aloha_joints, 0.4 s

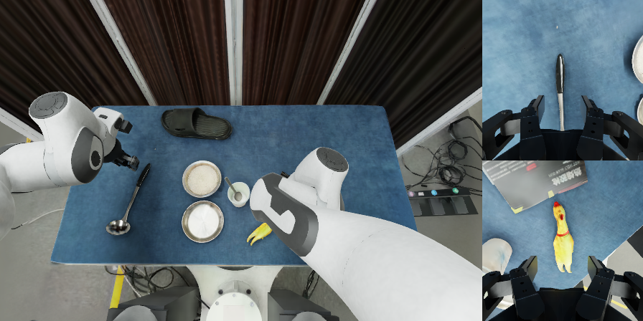R joints -7 -4 18 -158 28 140 -3, 323 -145 100, -22 25 -94, -81 -58 4, 62. L joints -26 0 34 -144 -2 144 -19, 465 308 155, 2 -2 -100, -29 -96 2, 45. Camera 194 -50 893, 37 1 -93, 3 -100 0
[-0.461, -0.005, 0.590, -2.506, -0.036, 2.514, -0.336, 0.53, -0.115, -0.076, 0.315, -2.759, 0.496, 2.450, -0.057, 0.73]

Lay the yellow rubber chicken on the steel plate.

[-0.455, -0.058, 0.589, -2.489, 0.050, 2.437, -0.400, 0.53, -0.102, -0.040, 0.315, -2.775, 0.554, 2.496, -0.153, 0.73]
